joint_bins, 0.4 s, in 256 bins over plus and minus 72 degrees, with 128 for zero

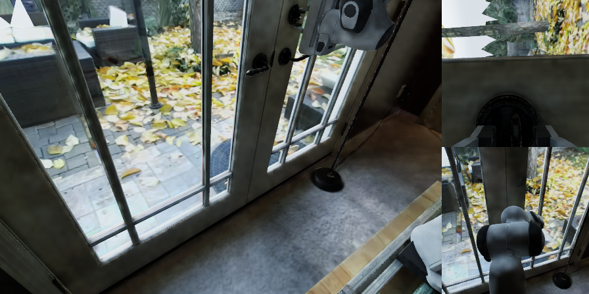R joints -4 21 -20 -120 149 122 -17, 670 -213 304, 100 7 1, 0 4 -100, 31. Camera 69 495 442, 65 -44 -62, -54 -84 3

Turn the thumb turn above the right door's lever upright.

128 128 128 128 128 128 128 0
